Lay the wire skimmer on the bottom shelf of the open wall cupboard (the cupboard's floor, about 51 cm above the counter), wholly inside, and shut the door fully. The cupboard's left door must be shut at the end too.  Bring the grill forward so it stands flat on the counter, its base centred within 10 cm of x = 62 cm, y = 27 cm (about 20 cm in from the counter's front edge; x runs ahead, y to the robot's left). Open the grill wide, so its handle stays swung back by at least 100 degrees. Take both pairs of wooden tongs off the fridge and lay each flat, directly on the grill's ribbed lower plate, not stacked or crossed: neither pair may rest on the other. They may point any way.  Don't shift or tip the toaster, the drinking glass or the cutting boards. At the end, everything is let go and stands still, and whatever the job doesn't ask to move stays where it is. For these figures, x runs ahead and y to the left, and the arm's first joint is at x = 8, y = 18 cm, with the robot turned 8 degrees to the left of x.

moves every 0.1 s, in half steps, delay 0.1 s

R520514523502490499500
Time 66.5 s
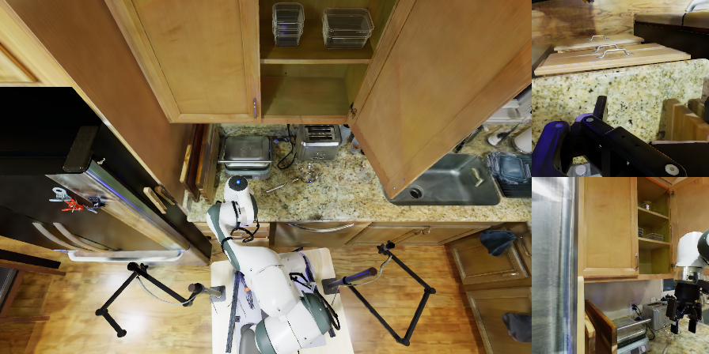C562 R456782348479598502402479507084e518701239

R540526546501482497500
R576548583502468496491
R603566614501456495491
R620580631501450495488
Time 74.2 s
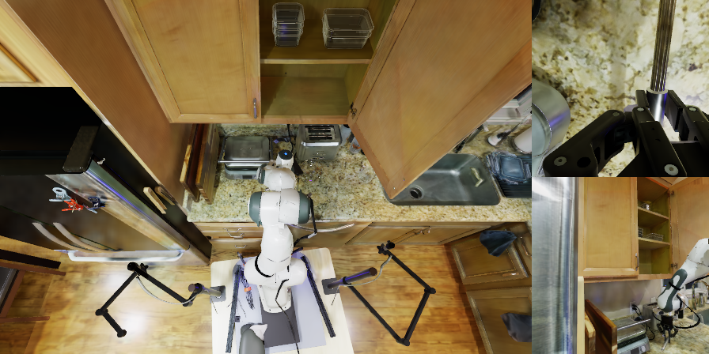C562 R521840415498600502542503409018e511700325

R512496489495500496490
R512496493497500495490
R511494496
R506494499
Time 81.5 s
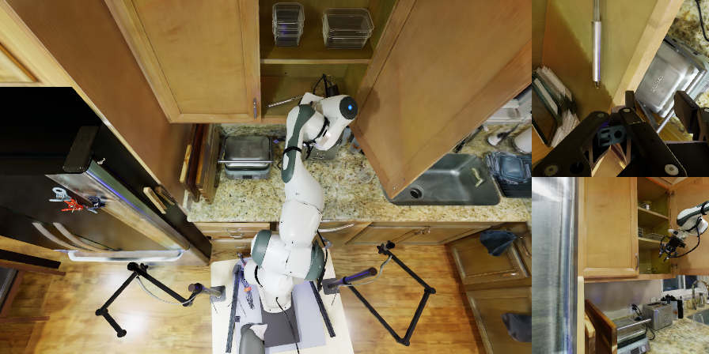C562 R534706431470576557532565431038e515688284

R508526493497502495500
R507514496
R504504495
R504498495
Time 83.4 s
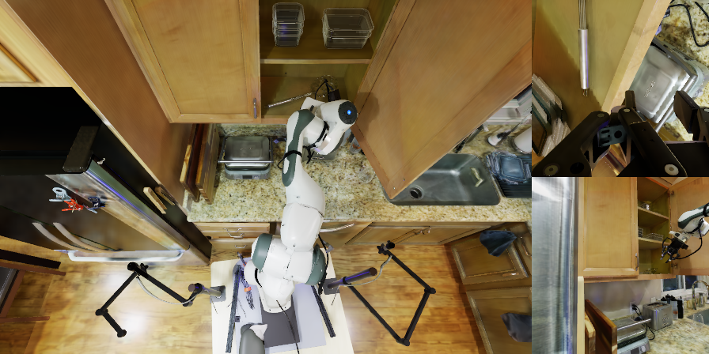C562 R543707425477576560528565429033e515689275

R615464336515530503491
R615464324516530504500
R611468325516530504491
R607472329515530503500
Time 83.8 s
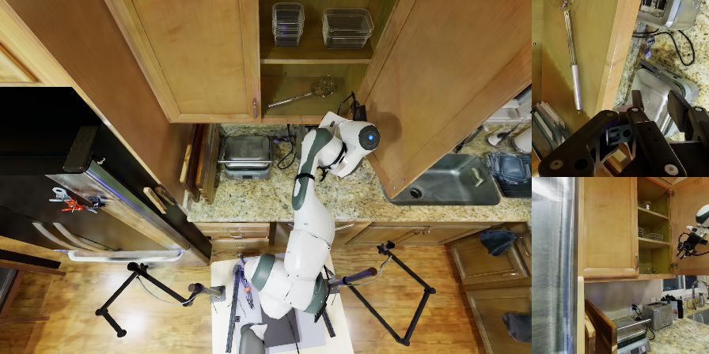C562 R561701405486572568518569430025e514691261

R606474337515532503492
R607474341514532501500
R609474342514532501493
R610472343514532501500
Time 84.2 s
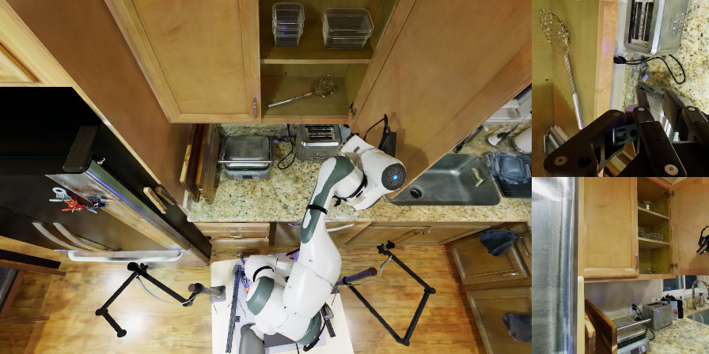C562 R582695378500566575504575434015e510697245

R611472345514530501492
R612470347514530501495
R613470349514530501492
R614468350513532502500
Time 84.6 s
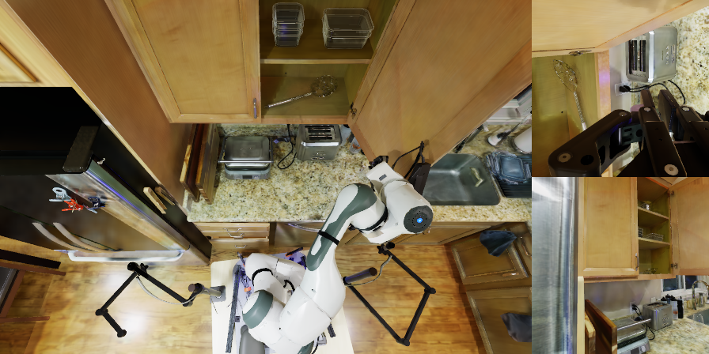C562 R599692358510561579494579440007e507702237

R620466364512530500494
R624462379512528500500
R634466424509522499500
R642472462504516500500
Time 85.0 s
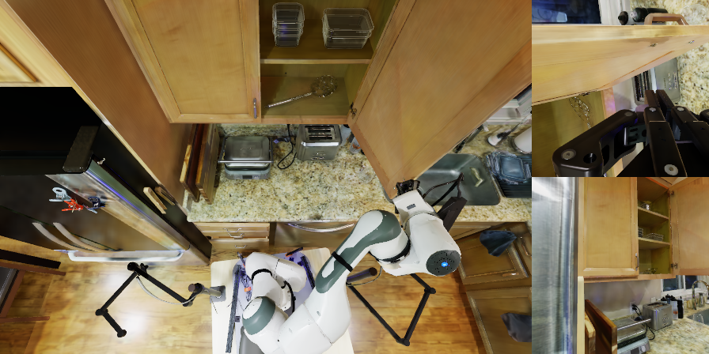C562 R617688338522555581484584448002e508704234

R642478522501508497500
R640482567497504495500
R594484603494500494498
R546480619493498492498
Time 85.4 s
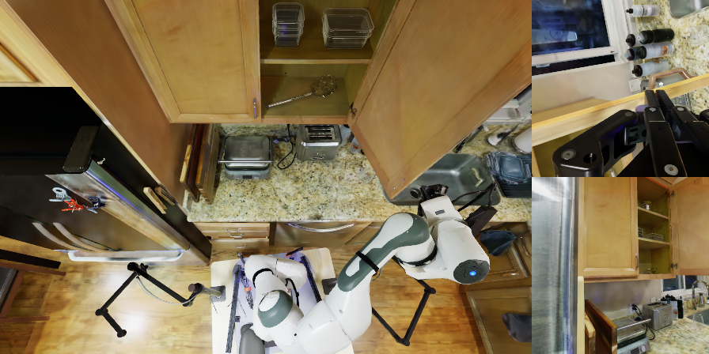C562 R635688345524554581481584450002e518700241

R495476600496498493498
R467476570
R442478527501496497498
R410480515502488499499
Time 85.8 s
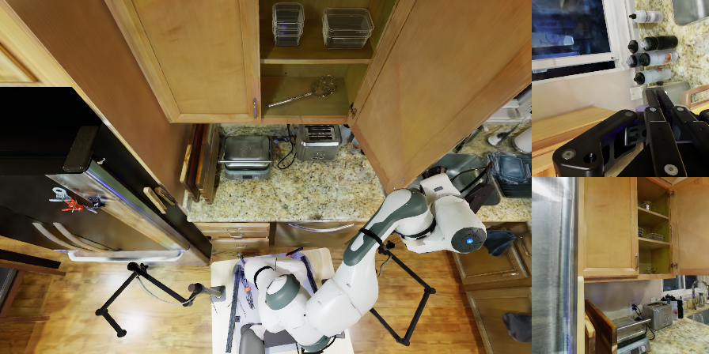C562 R636688353527555579482583448001e521698246

R370484511501468502498
R342488504501452502498
R316494489499438503498
R302494481500428500498
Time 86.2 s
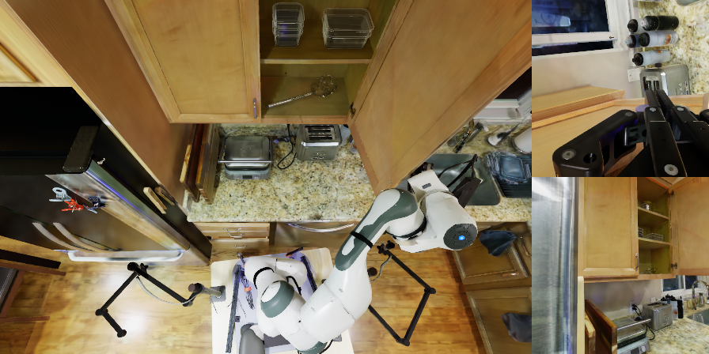C562 R619686355514557581489582444001e519700241

R287494487501422497498
R277494498502418496498
R275494515502420496498
R273496528503422498498
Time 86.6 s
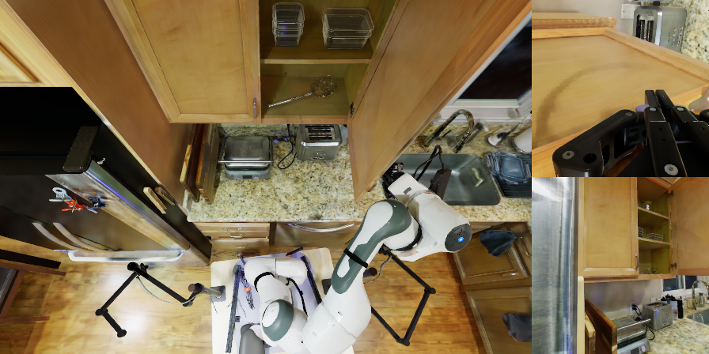C562 R591686356486558580508581442001e522706233

R277496542505444497498
R282496550505464497498
R291496561503484498498
R299496573504498500498
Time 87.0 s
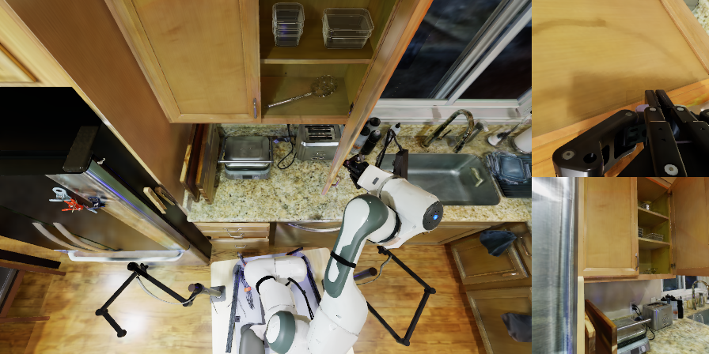C562 R560685365469559575522581446001e524709230

R313500588504506502498
R326504599504508502498
R343508612502510503498
R358508626500512504498
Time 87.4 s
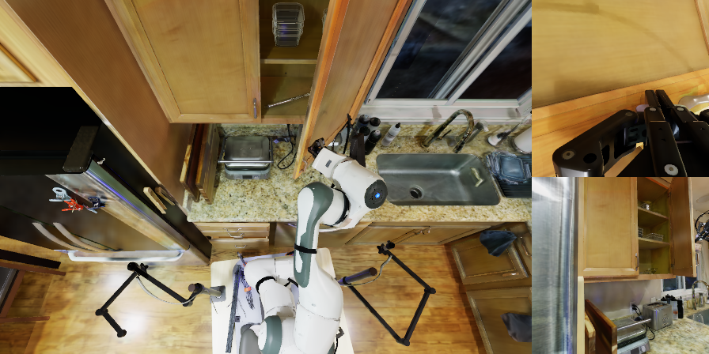C562 R532685379472558577522582447001e520707231

R374506645500512504498
R384502660500512504498
R397500673498510504498
R406496684498510504498
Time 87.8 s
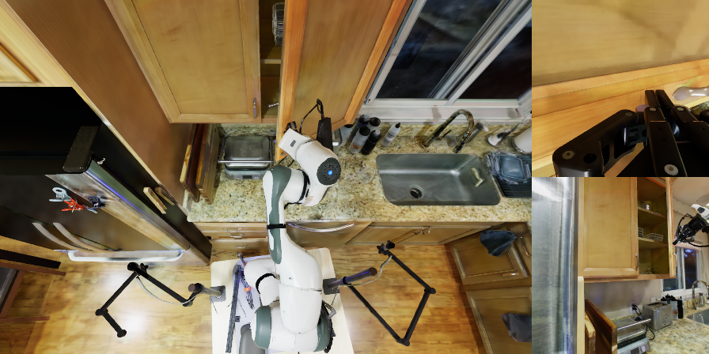C562 R514687400477557579518582446001e516700241

R424490688498510504498
R435486688498510504498
R454484672499508503498
R470484659499508503498
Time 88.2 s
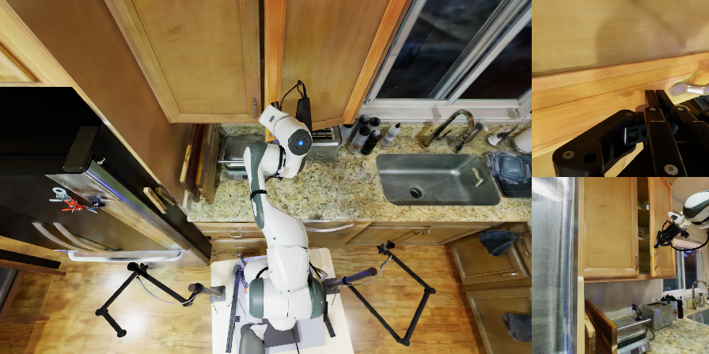C562 R502688424480557580514582445001e512692260

R483482630
R491482607
R495482584
R497482571
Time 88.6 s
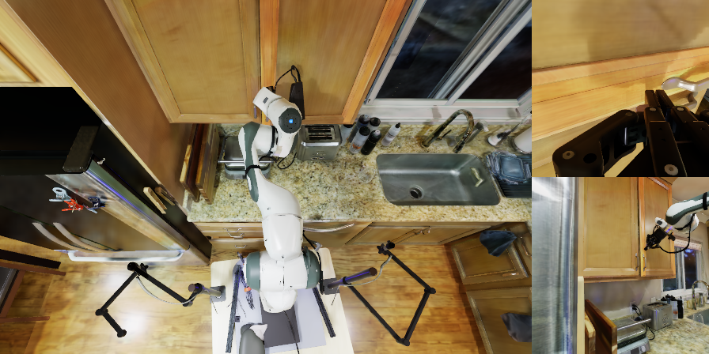C562 R500688440481557580512582444001e511688275

R499484549
R498486533
R500490521
R501490513
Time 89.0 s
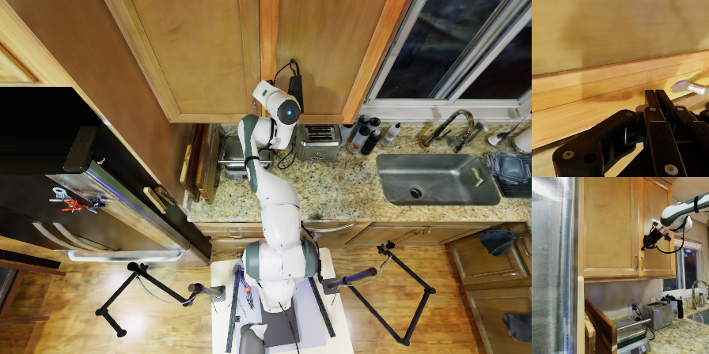C562 R499687445481557580512582444001e510688281

R501492513
R501492513
R501494513
R503494512
R504496514
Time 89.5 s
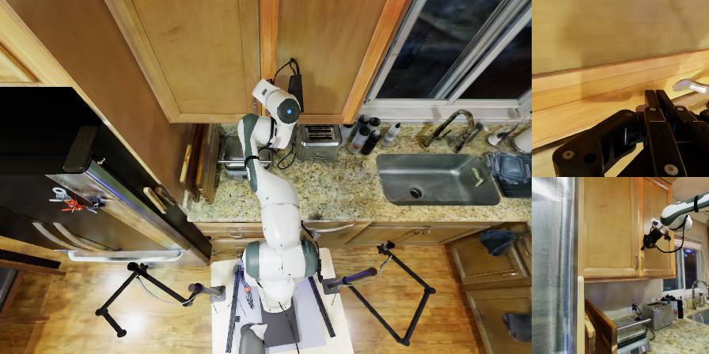C562 R499686445481557580512582444001e510688281

R504498514
R504498514
R504498514
R504498514
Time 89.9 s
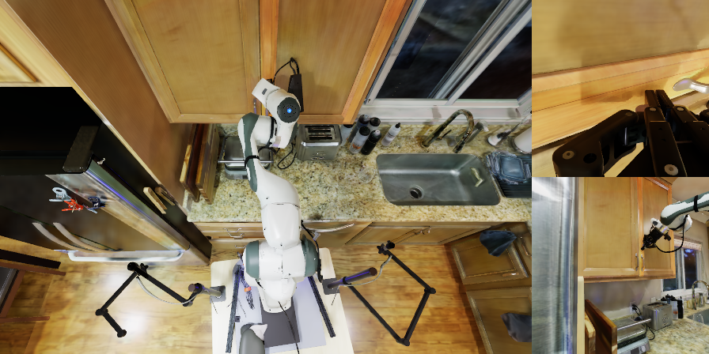C562 R499686445481558579512582444001e510688280

R504498514
R503506482
R504514451
R500532405500502500514
R498552360497502499507
R481590347490502499510
R468620352486504499500
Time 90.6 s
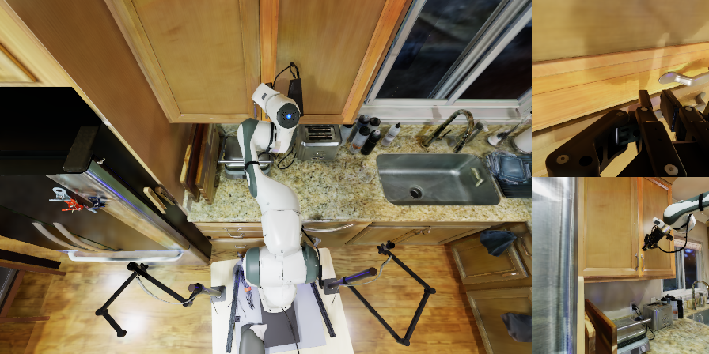C562 R497690434481559578512581442012e510689272

R451658383477504500510
R440684412472506500506
R437700439468508500510
R434702455468510500506
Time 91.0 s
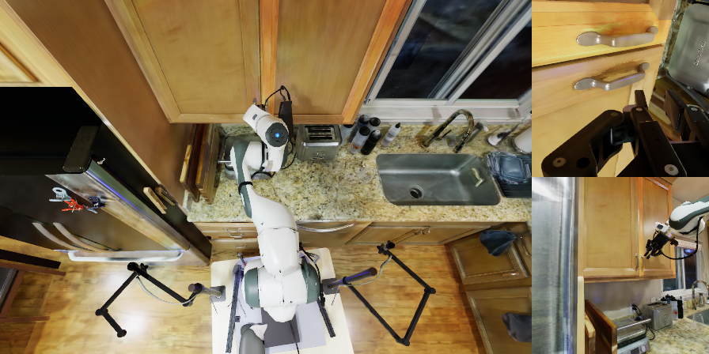C562 R488710425481568571511573432022e509690264

R435700464468510500510
R436696470467510498506
R437694474467510498511
R436692477467510498506
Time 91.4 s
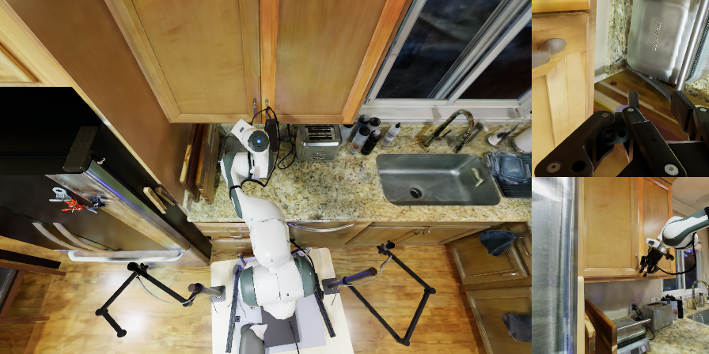C562 R474742422484581556507557418036e506689270

R437690479468508500511
R436688482468508500506
R435686484468508500512
R435682487468508500507
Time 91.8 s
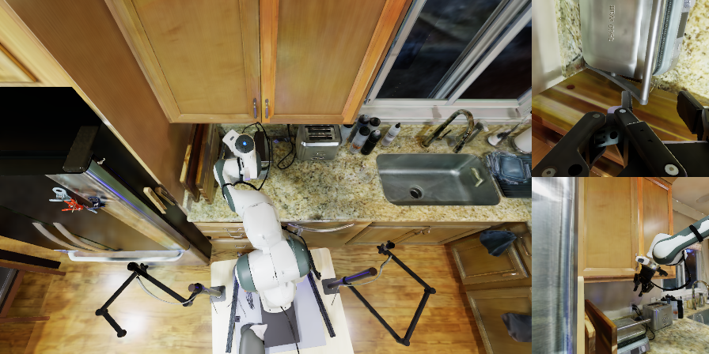C562 R462770420485590541503542409048e504689283

R433668500472508500509
R429654513477506500500
R426626540488504500500
R422608561496504500500
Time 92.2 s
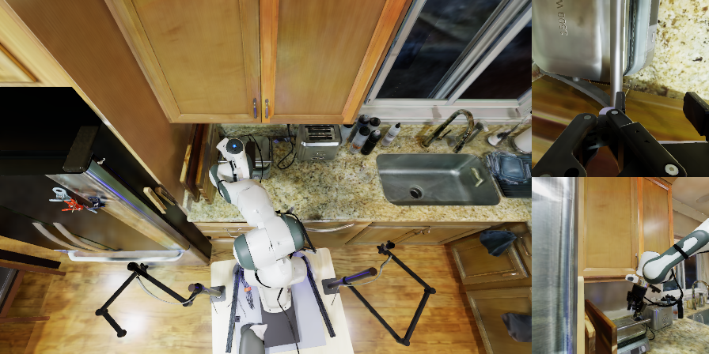C562 R451792423486594531501532405054e501691300

R420588581503502501500
R418574594505502501500
R441548569
R467526542
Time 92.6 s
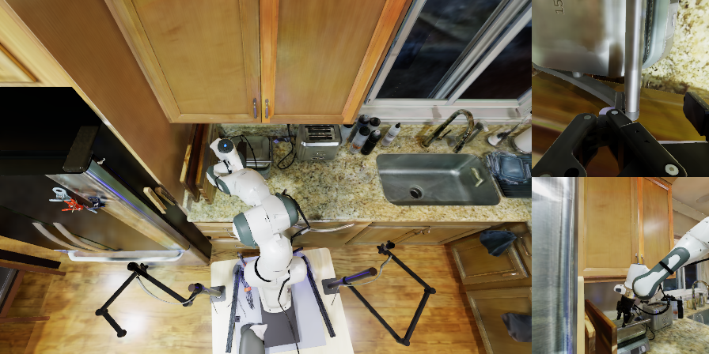C562 R440803434485593533499534406054e499696315

R491508517
R503496501
R507492492
R509494488
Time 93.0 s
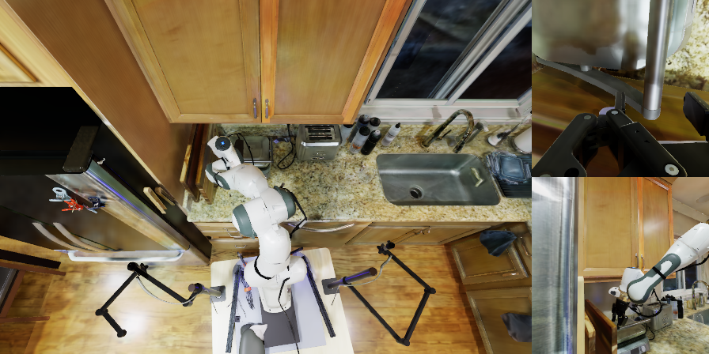C562 R438804438484593534499534406054e498699321

R510496485
R510496485
R510496485
R510496485
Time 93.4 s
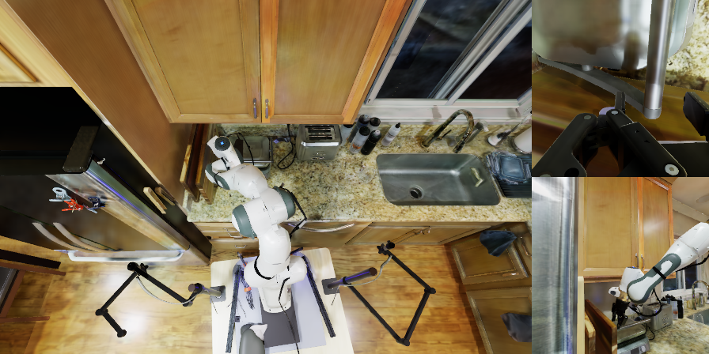C562 R438804437485593534499534406054e498698320

R509498488
R505500493
R502502496
hold
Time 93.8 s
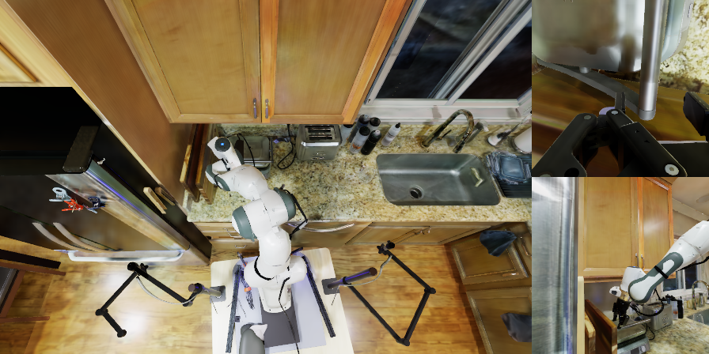C562 R439803436486593534499534406054e498698319

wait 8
R497512506
R496524509
R494546517499500498491
R492566526501500497491
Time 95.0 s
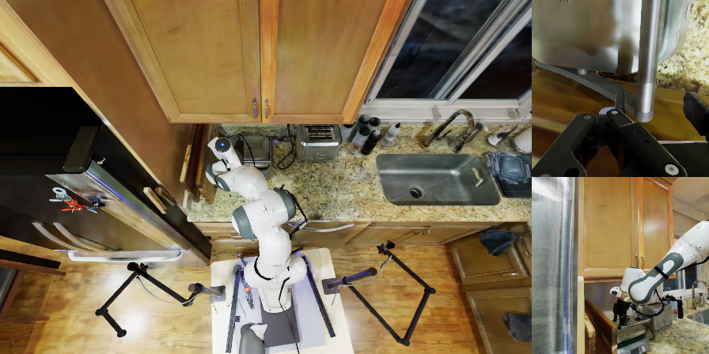C562 R440805436487593533499533406052e498698320

R486574531502500499490
R482574536
R482562536
R483550535
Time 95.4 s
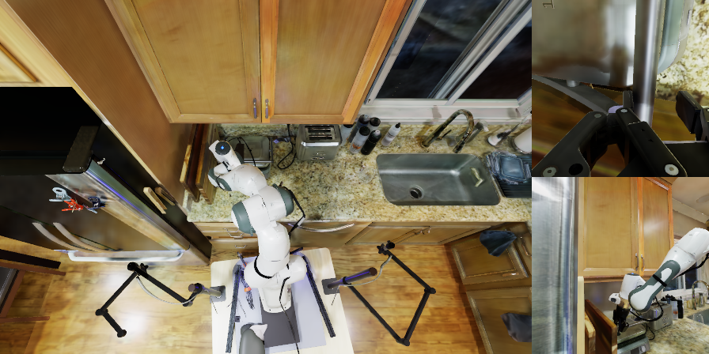C562 R439816438488594533499533406041e496701325

R485530530
R487518521
R488506519
R490502515
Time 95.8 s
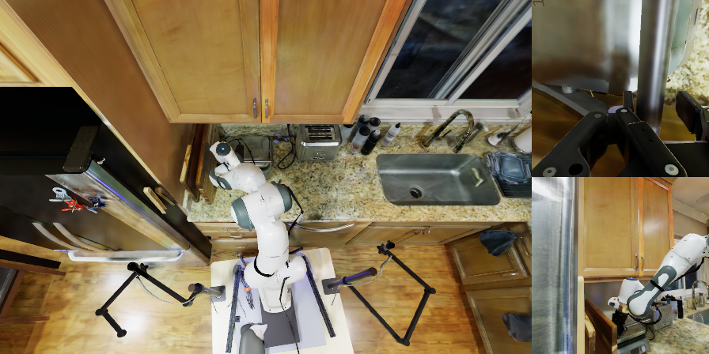C562 R439819439488594533499533406041e495704329

R490500515503500501460
R492502514503500501460
R493504511503500501462
R495506507501500502471
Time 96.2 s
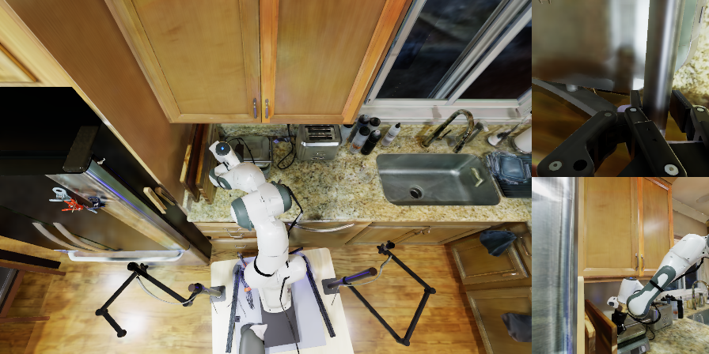C562 R438818441488593534499535406020e495704329

R495510499498500501479
R495510499498500501479
R495510499498500501479
R495510499
R495510499
R495510499
R495510499
R495510499
R495510499
R495510499
R495510499
R495510499
R495510499
R495510499
R495510499
R495510499
R495510499
R495510499
R495510499
R495510499
R499498498
R504488495500500500490
R506480494
R508470491
R513462486
R517454481
R523454475500498500490
R529454470500494500490
R533454462500492500490
R541454455500488500490
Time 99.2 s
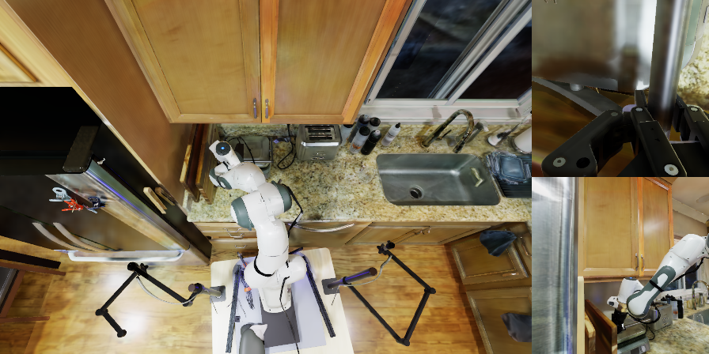C562 R438818441486593534500535406020e496704329

R547454450500486500490
R554454446501486497490
R557454444501484497490
R559454443500484496490
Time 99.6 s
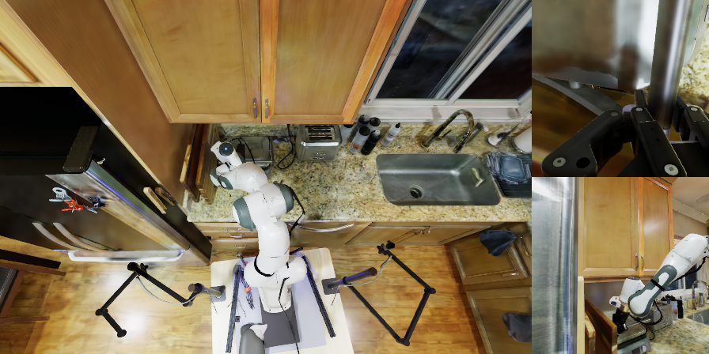C562 R440818438483593533505534406020e498703328

R562454443501484495490
R563454445502486496490
R564454447502486496490
R564454447502486496490
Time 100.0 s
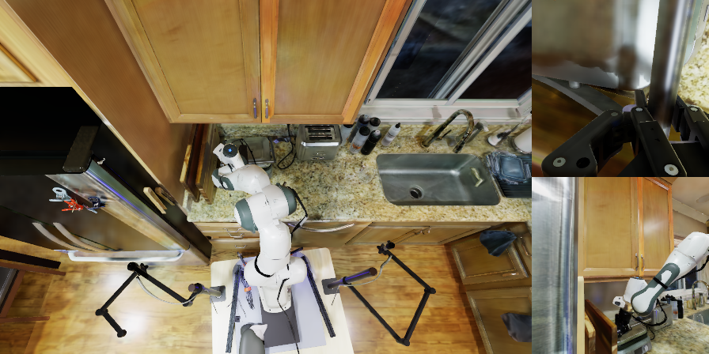C562 R443818435481593532510534406020e499701326

R550464459502490496490
R538472469503494494490
R525478476504498495490
R520482479501498495490
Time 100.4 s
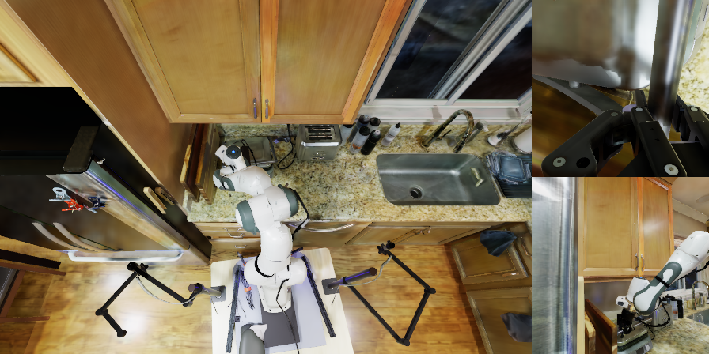C562 R445818434480593531513534407020e500700324

R517486481501498495490
R513490483501498495490
R510494485
R505498485
R504500486
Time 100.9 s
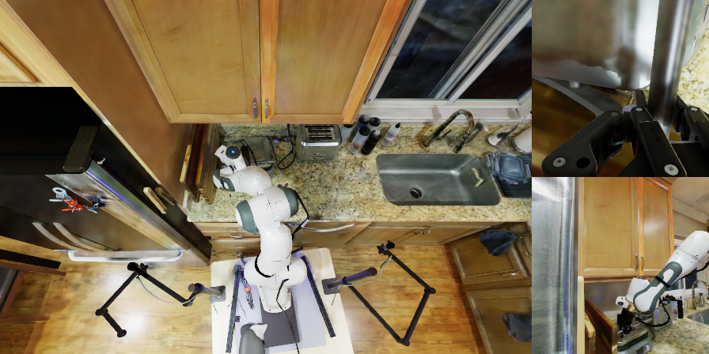C562 R445818434481593532513534407020e500700324

R504500486
R504500486
R504500486
R504500486
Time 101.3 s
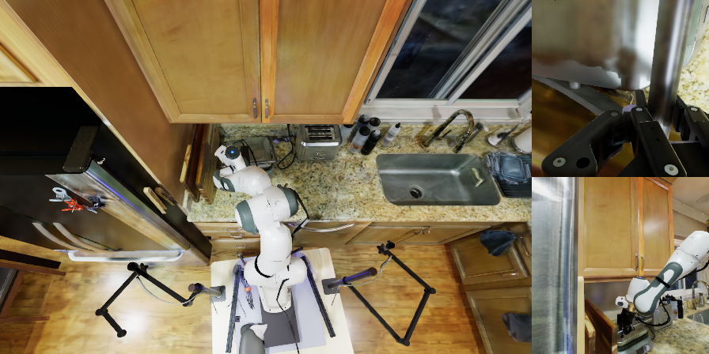C562 R445818434482593532513534407020e500700324

R504500486
R504500486
R504500486
R504500486
R504500486
R504500486
R504500486
R504500486
R504500486
R504500486
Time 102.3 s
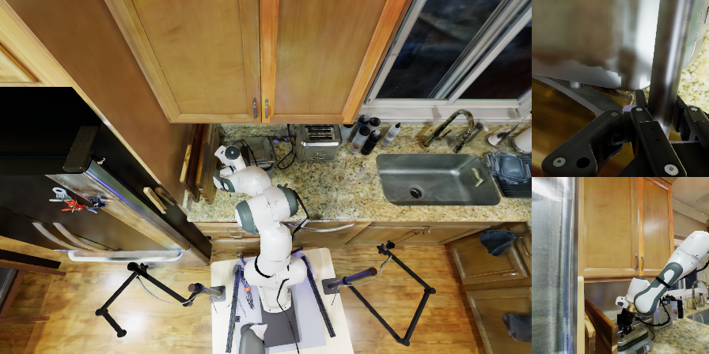C562 R445818434482593532513535407020e500700324

R504500486499500498519
R504500486499500498519
R504500486499500498519
R505496493500502500512
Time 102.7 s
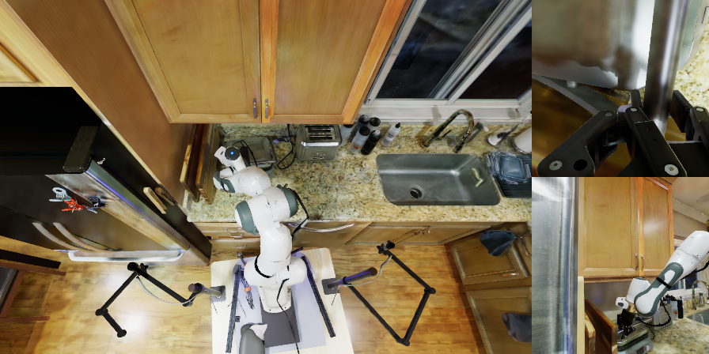C562 R445819432482593532515534407037e500700323

R503492501
R505494504
R503496505
R503496505
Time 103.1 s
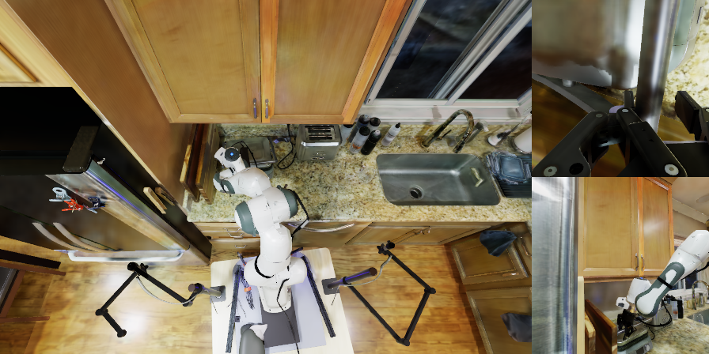C562 R445819431482593532515535407040e500699323

R503498505
R501498506
R500498504
R499498505
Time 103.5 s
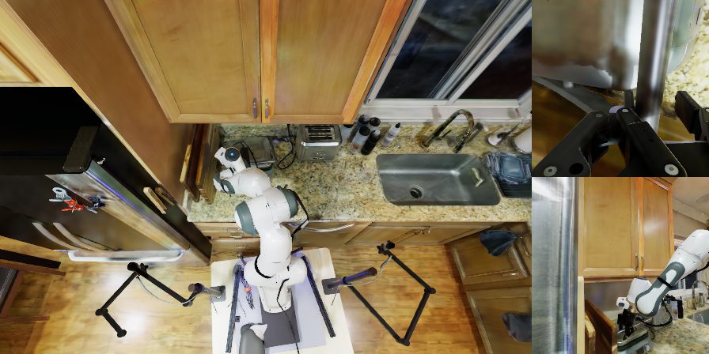C562 R445818431483593532514535407040e500699322

R502480499
R505462493
R523438484500500500508
R541422474497500499508
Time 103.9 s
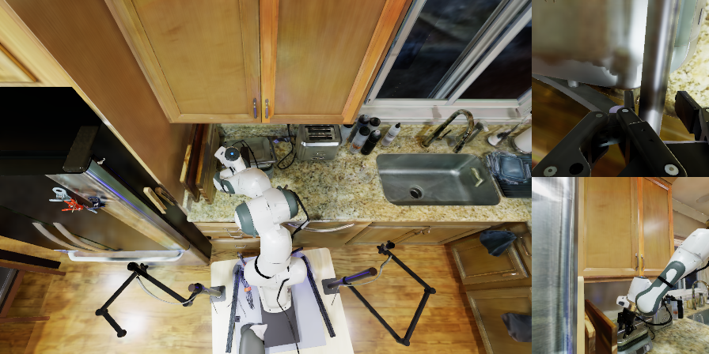C562 R446815432483593533512536407042e500698319

R585432479497498495507
R619448486496498493500
R649468497497498490500
R660482504495498491500
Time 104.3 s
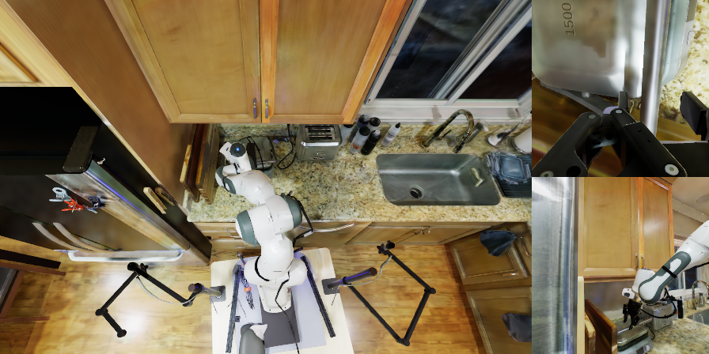C562 R464805432487593533510535407049e503694311

R663490510494498490500
R659490512495498491500
R656490514495498491506
R654488515495496491506
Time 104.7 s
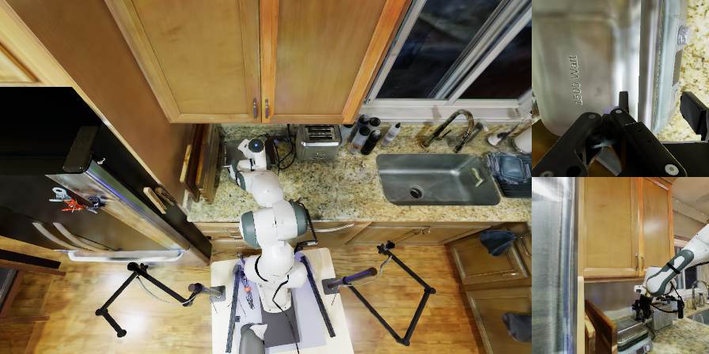C562 R487803434492594532509533406051e506692309

R637496517496496493505
R620502523497496495500
R572504521496494498500
R531506517497492499500
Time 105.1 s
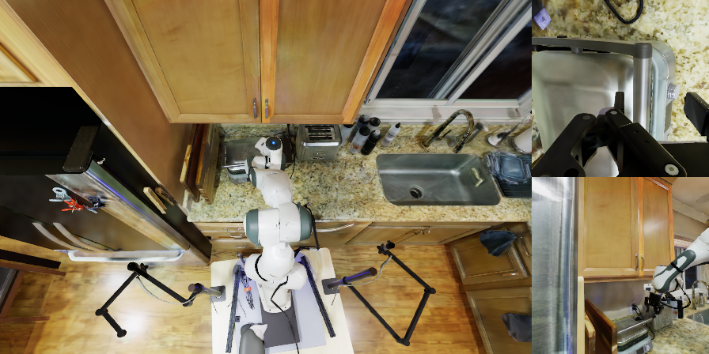C562 R508803435498595532509532406055e509692308

R503506517497492502500
R491508517497492502500
R491508517497492502500
R491508517497492502500
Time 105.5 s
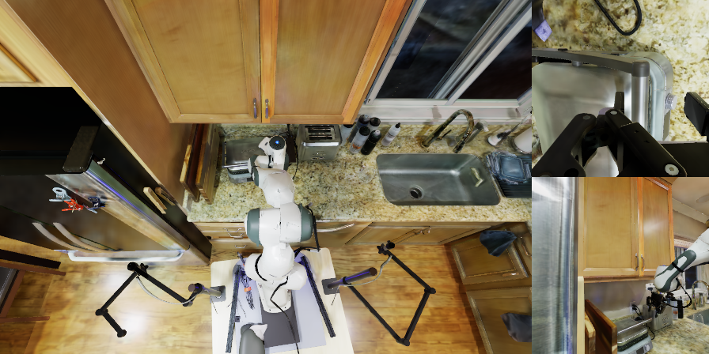C562 R509803435498595531510531406055e510693309

R490506515498492504500
R493506511
R495504507
hold
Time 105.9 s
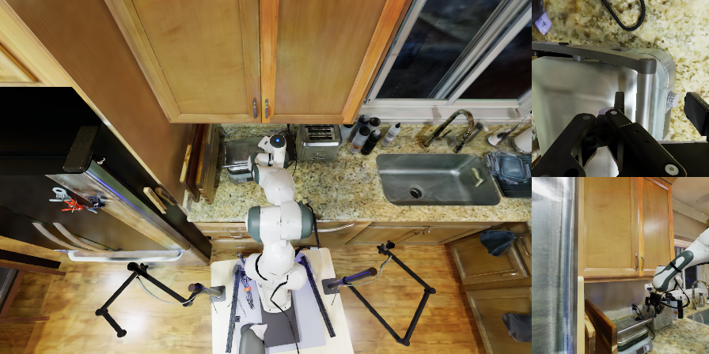C562 R508804437495595530513531406055e510693310

hold
R502498496
R502496496
R502498496
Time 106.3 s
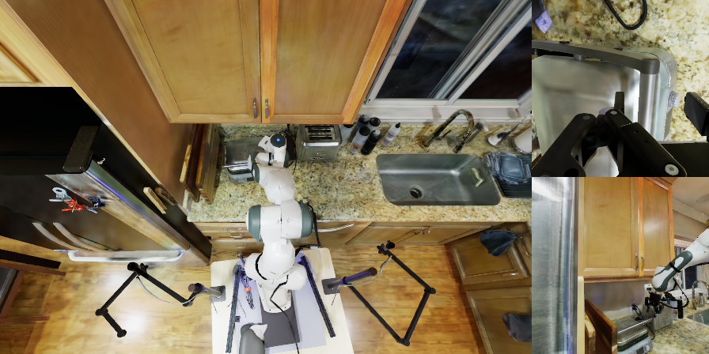C562 R508804437495595530512531406055e510693311

R502498496
R500498496
R500498496
R500498496
R500498496
R500498496
R500510500
R498522504
R494544510502502499490
R492566518502500499490
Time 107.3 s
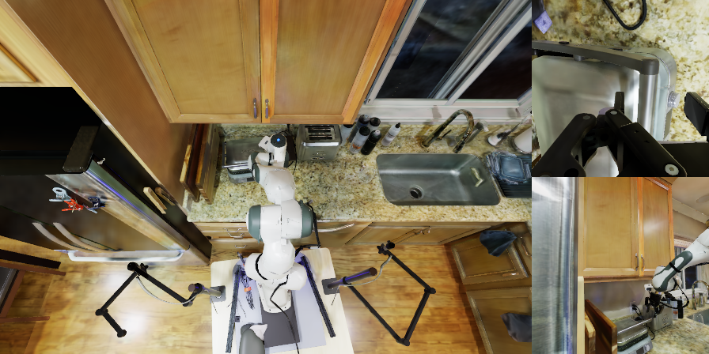C562 R508805437495595530512530405053e511694312

R490580527502502499489
R491584533
R493574532
R495560535
